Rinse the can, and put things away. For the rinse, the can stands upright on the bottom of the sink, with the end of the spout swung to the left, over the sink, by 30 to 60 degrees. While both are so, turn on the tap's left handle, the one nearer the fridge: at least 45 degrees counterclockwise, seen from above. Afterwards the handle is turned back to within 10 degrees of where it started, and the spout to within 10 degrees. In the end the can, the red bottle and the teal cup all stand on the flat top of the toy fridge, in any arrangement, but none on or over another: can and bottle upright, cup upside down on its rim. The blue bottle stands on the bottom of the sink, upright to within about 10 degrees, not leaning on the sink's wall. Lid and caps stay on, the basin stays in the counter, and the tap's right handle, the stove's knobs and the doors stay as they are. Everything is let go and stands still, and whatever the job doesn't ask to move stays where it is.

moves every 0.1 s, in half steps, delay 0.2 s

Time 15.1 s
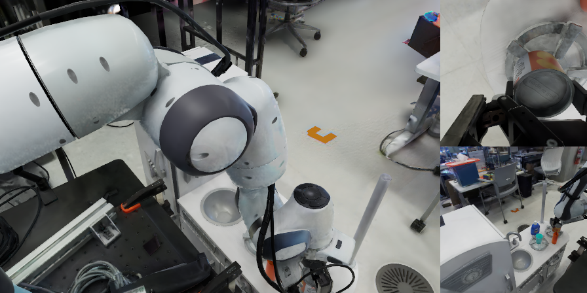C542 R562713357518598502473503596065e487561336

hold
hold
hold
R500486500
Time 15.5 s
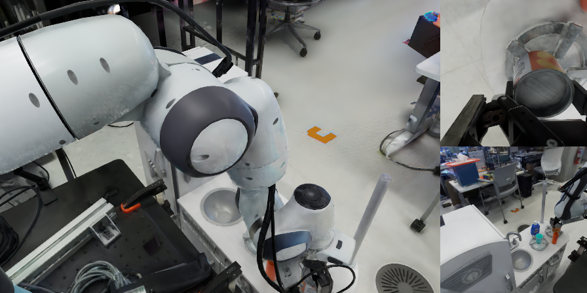C542 R562713357518598502472503596065e487561336

R500472500
R492434510500498500490
R482400518500496500490
R453368547500488502490
R424350572500480504490
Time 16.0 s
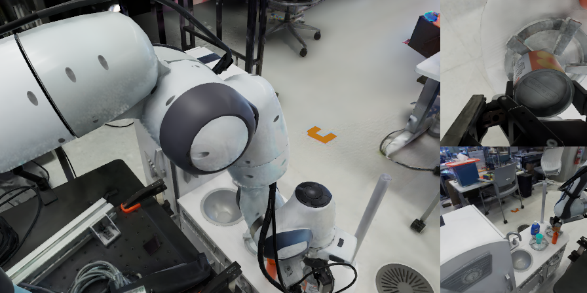C542 R563710358519598503471503596065e487558336

R390362601498472504490
R365382619498466504490
R349416626496462504490
R347442626496460504490
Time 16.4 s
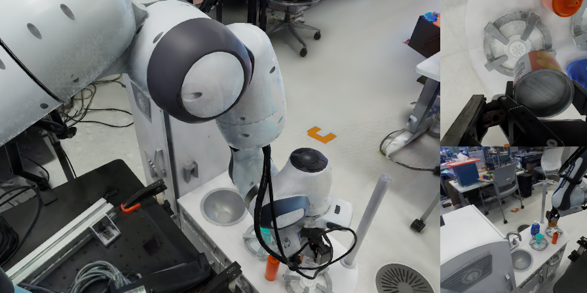C542 R557693370518598506461501592065e484543340

R353466625496460502490
R363480625496460500490
R371496625498460500490
R375506629498460500490
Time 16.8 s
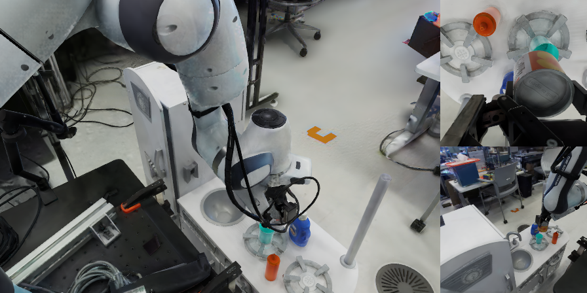C542 R536686393514599509443500582065e474533350

R383534625498462500490
R391560623498462500490
R413602610498468500490
R430636596496472500490
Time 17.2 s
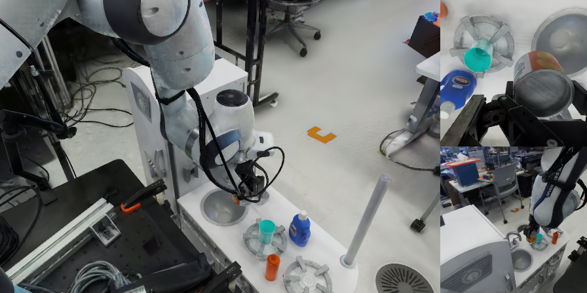C542 R516687413511599512427499568065e465534358

R464660571496480498490
R489672554498488498490
R509662536498494498490
R519648526
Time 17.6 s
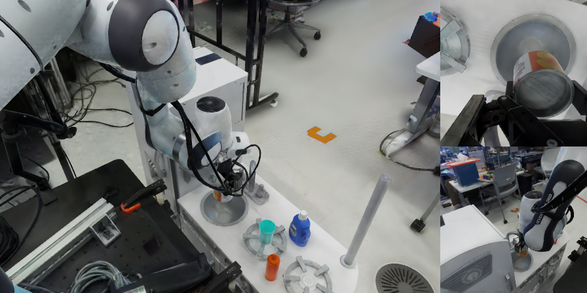C542 R503702426508599513418499557065e460548364

R519628522
R518612520
R516586518
R514568516
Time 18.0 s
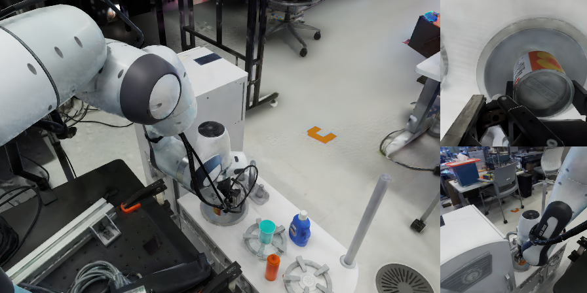C542 R503722428508599513417499556065e459569364

R510544514
R508526512
R506514510
R504510508
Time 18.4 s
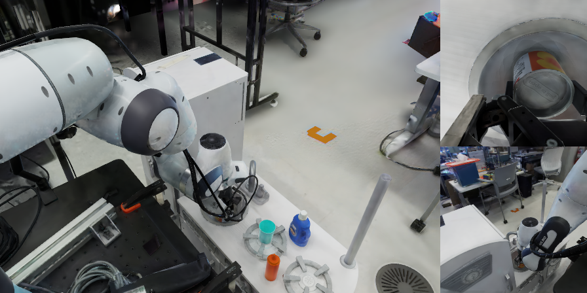C542 R504731429508599514417499556065e457581361

R504508504
R502508502
R502508500
R500506500
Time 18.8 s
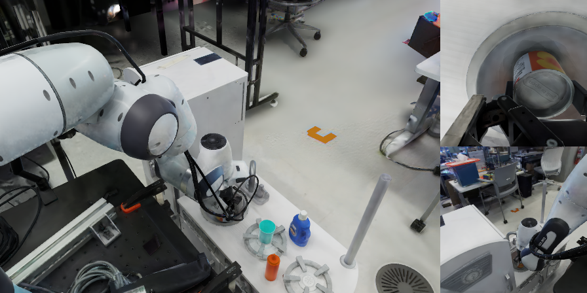C542 R505731430508599514417499556065e457582360

R498504502
R496502502
R496500502
hold
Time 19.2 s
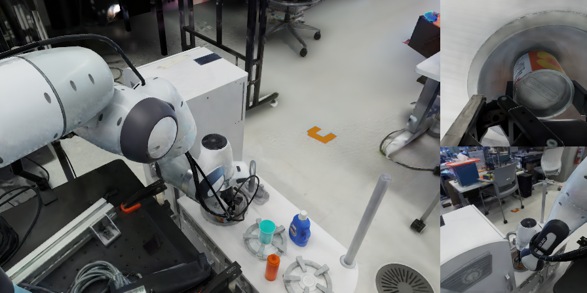C542 R505732430509599513417500555065e456584360

hold
hold
hold
hold
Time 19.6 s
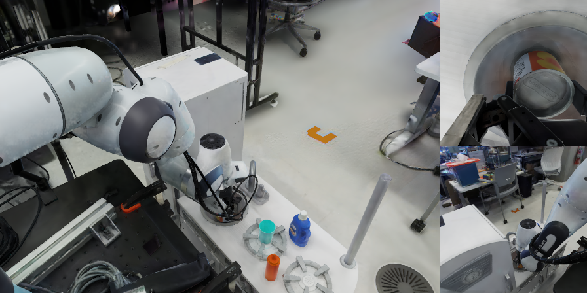C542 R505732430509599513417500556065e456584360

hold
hold
R500498500500500500523
R500498500500500500523
R500498500500500500523
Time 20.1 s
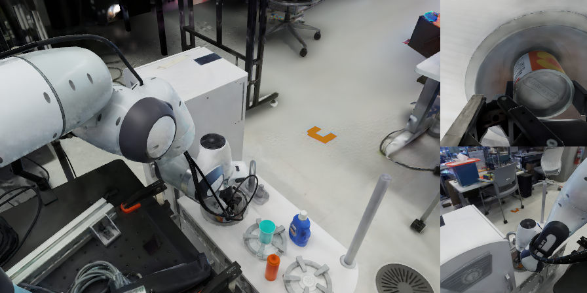C542 R505732430509599513417500556065e456584360

R500498500500500500517
R500498500500500500508
hold
hold
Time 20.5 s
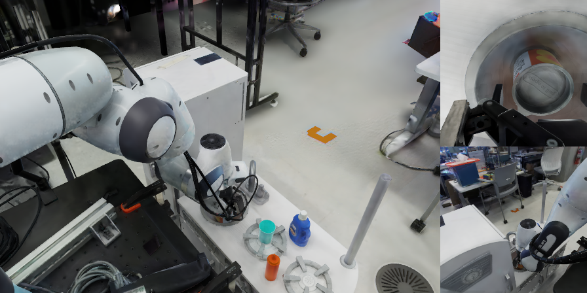C542 R505732430509599513417500556088e456584360

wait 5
R498486498
R496472494
R492434488
R486398482
R487364466500496500500
R485342448498490502500
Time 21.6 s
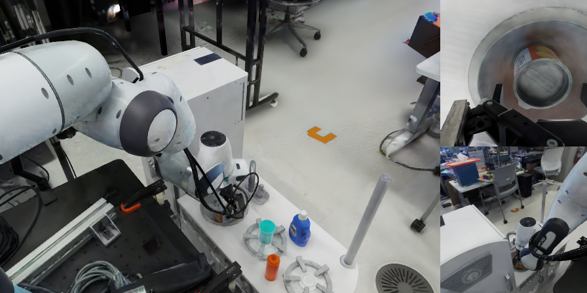C542 R505729430510599513417501556088e457579361

R500352410496474504473
R517368376494460504473
R542396343496446506476
R558416325496436506486
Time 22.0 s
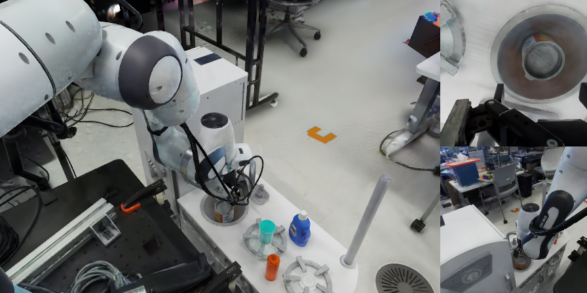C542 R508711426510599512414502552081e462559363

R566428322498432506500
R570432328500428504500
R566434345502430504500
R559436359502430504500
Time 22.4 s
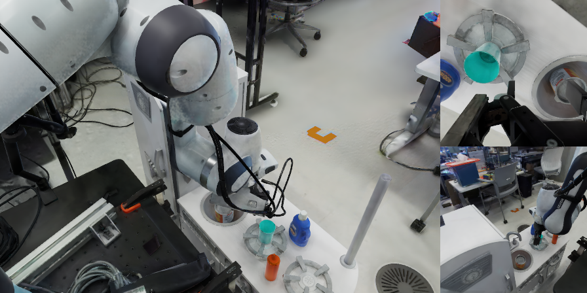C542 R520700400505599509403502525061e477543348

R551444381500438504500
R544450399500444504500
R534462425500452504500
R525472443500458504500
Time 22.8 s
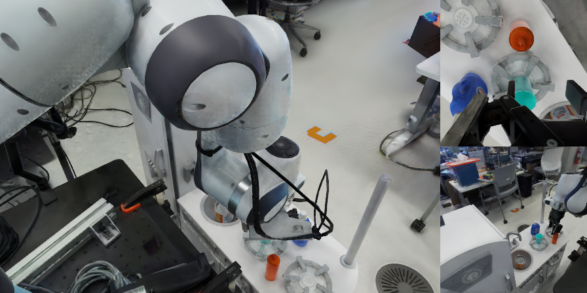C542 R532693377501600509400501494061e489536328

R513486468500470502500
R504498486502478502500
R498500502502486500500
R496500512502490500500
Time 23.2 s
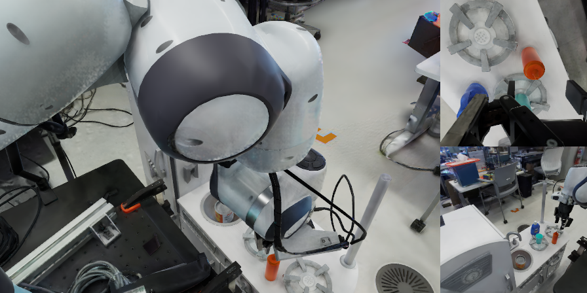C542 R537691365498600508403500477061e493533317

R496500514504492500500
R498500514504494500500
R498500512504494500500
R498500512504494500500
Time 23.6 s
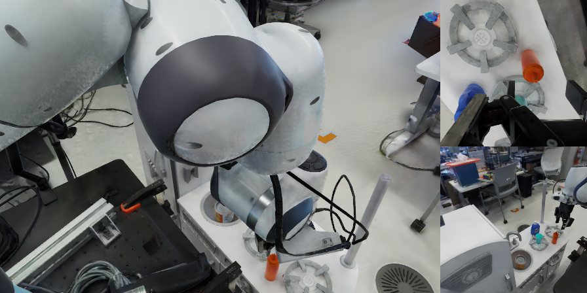C542 R537691365498600508403500475061e493533317

R500500510
R500500508
hold
hold
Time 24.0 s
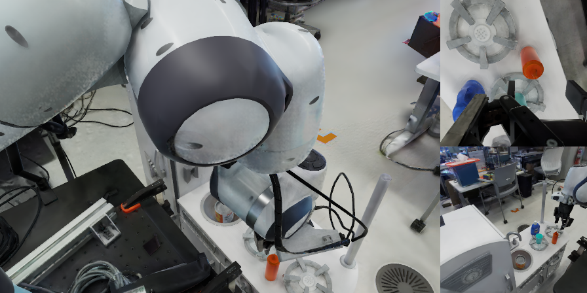C542 R537690366498600508404500472061e493533317

hold
hold
hold
hold
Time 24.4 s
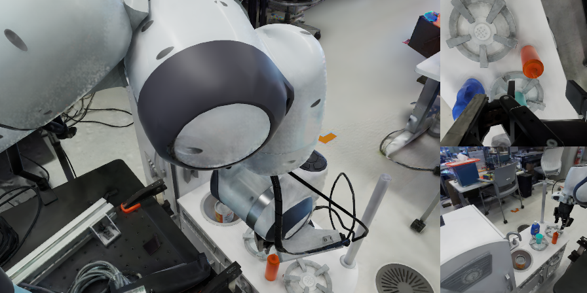C542 R537690366497600509404500472061e493533316

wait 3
R504512502
R502524502
R502554506
R504578508
R506592510
R508600512
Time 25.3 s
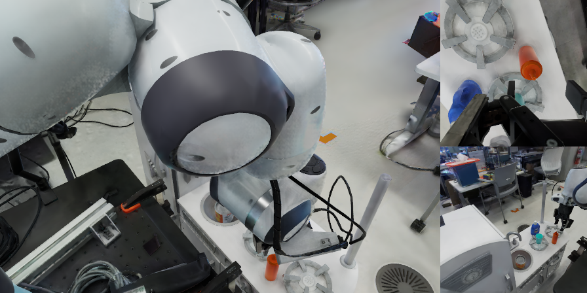C542 R536693366496600509404499472061e494536316

R512584512
R514564510
R518538508
R520520506
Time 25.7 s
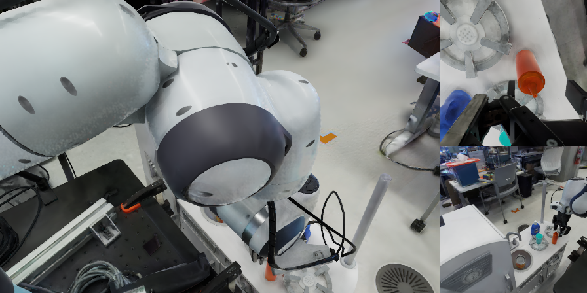C542 R534705367495599510404498473061e495546317

R518508502
R516504502
R512504500
R510504500
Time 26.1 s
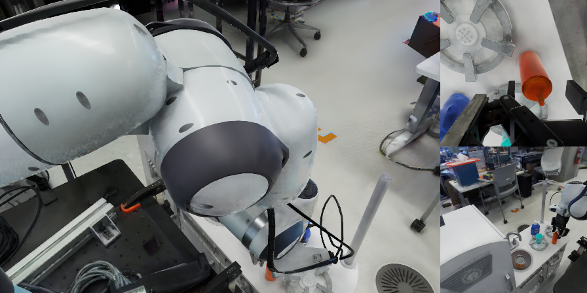C542 R535709368496599510404499473061e495550318

R506504500
R504504500
hold
hold
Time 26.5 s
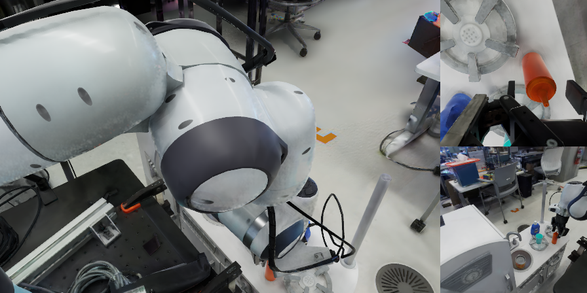C542 R536709368497600509404500472061e495550319

hold
hold
hold
hold
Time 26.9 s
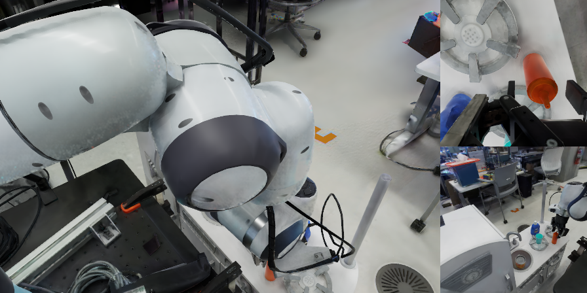C542 R537709368498600509404501471061e495551320

hold
R498498502500502502460
R498498502500502502460
R498498502500502502460
R498498502500500502460
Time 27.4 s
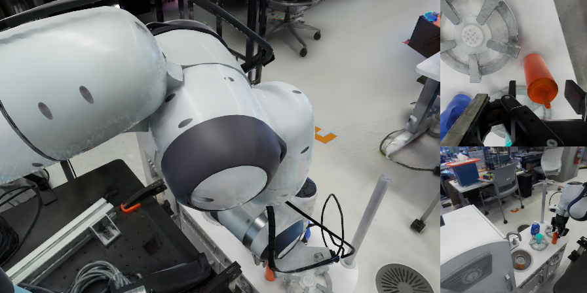C542 R537709368498600509404501472054e495551320

R498498502500500502461
R498498500500500502467
R498498500500500502467
R498498500500500502467
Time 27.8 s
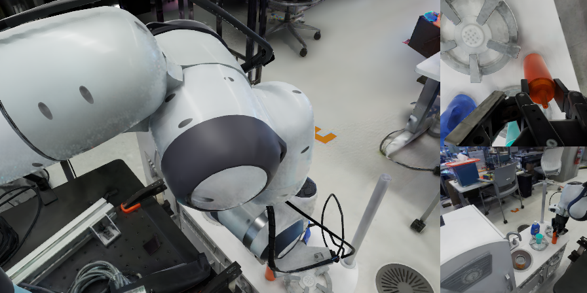C542 R537709368498600509404501472033e495551320

hold
hold
hold
hold
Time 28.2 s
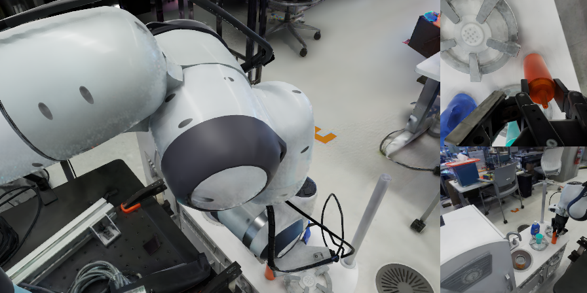C542 R537709369498600509404500473033e495551320

R500484498
R500470498
R500428500
R498386500
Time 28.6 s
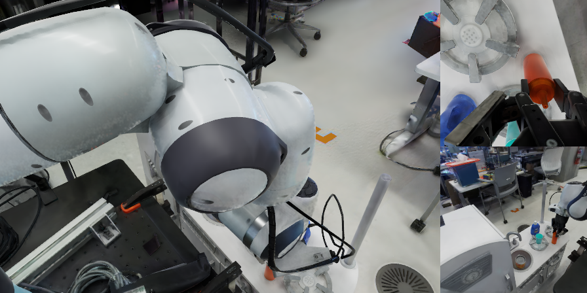C542 R537709368497600510404500473033e495550319

R491360524502492496490
R485350546504488494490
R476372591508478488490
R471402629514470482490
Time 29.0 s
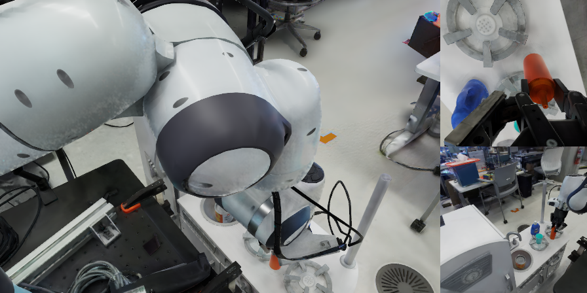C542 R540698372499599512404502472033e494543319

R472430659517464476490
R476450679521462472490
R484462674523464473490
R494470664523466475490
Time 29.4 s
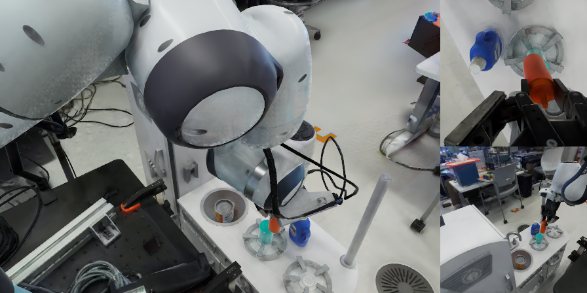C542 R537683392504598520409512461033e491533323

R499482638519472478490
R499496616516478480490
R496508586512486484490
R492514564508490488490
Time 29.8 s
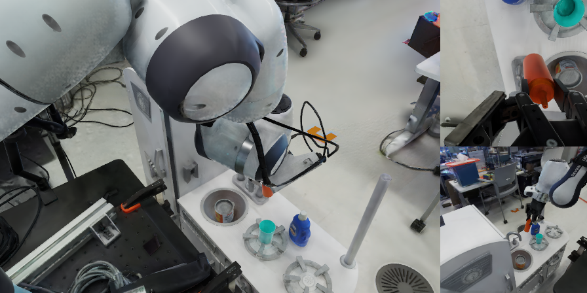C542 R534677415509595529417524450033e487535332

R497514538506494490490
R505510522504496492490
R510506512504498492490
R510504508504498492490
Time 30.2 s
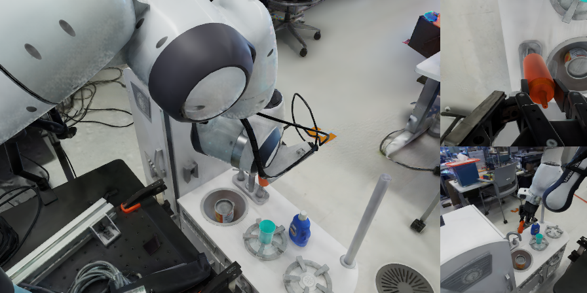C542 R532677424511594532420527447033e485538337

R508504508504498494490
R504504508504498494490
R502504508502498494490
R502504506
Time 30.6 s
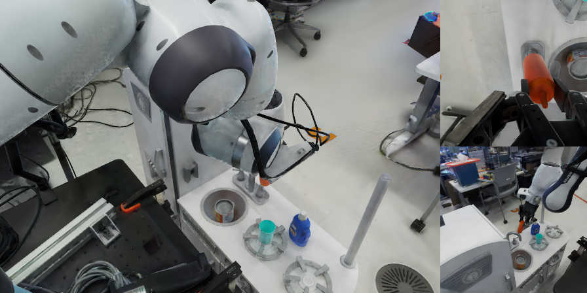C542 R533677424512594533420528447033e485539337

R500502504
hold
hold
hold
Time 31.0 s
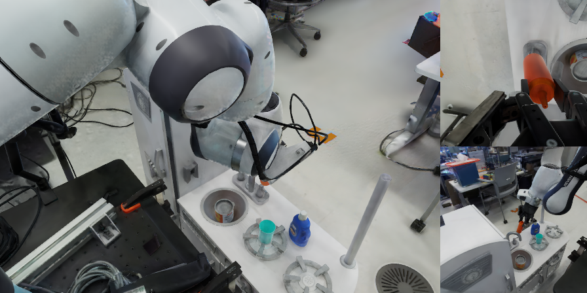C542 R533678425513593534422531446033e485540338

hold
hold
hold
hold
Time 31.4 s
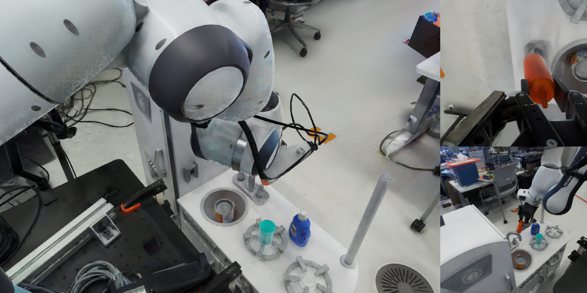C542 R533678425514593534421531447033e485540339

R488500500
R478500501
R462502505
R446502505
R438502505
R436500500
R442496497
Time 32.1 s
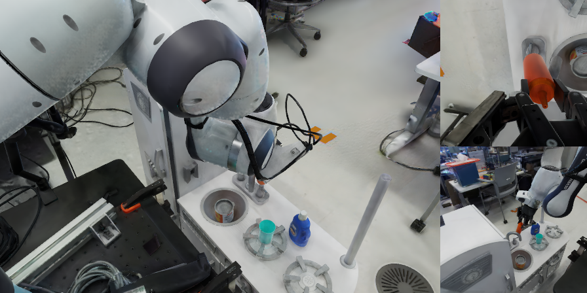C542 R529679427514593534421531447033e483540341

R450490495
R460488491
R468486491
R478484487
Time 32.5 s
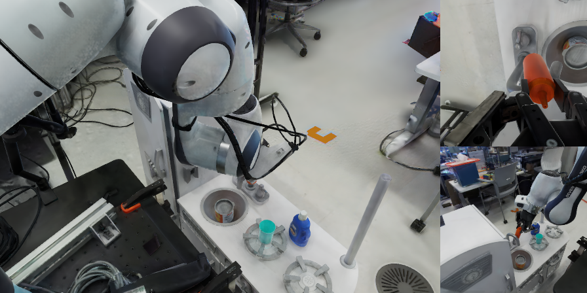C542 R522681429514593535422532446033e480540345

R484484488
R488472482
R491462476
R491430464
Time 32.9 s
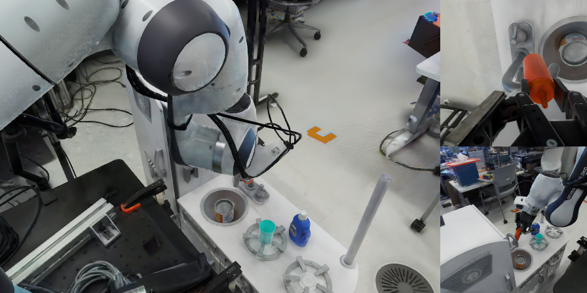C542 R519681430514593535422532446033e478538347

R489404452
R479388447498502502490
R469382445500502502490
R433406470504504502490
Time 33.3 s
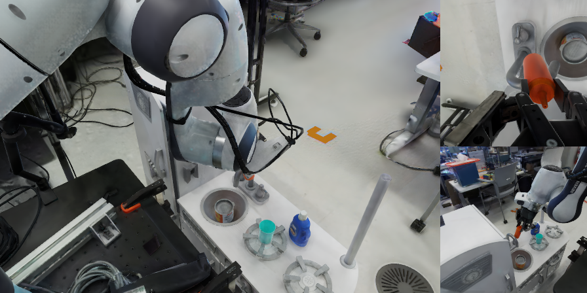C542 R520674428515592535422533447033e477532345

R402432496506504502490
R385476531510504500490
R387510557510506498490
R422554582512508496490
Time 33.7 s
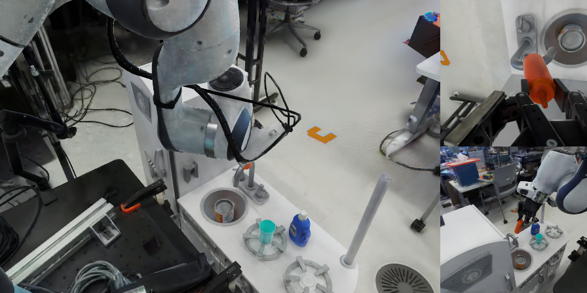C542 R514662427516591539422535449033e473522345

R462588599512508496490
R500614602514508494490
R526628603516508494490
R536622585518510492490
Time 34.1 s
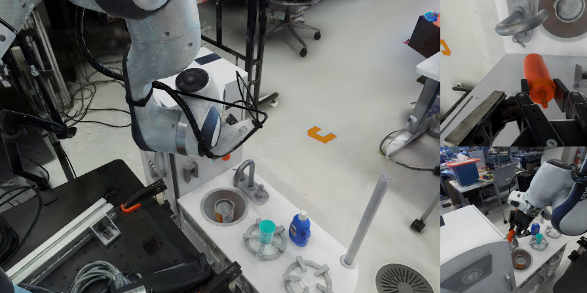C542 R500665438517589543421538452033e463524356

R536610569520510492490
R531582551518508492490
R523558537514506494490
R519534524508506494490
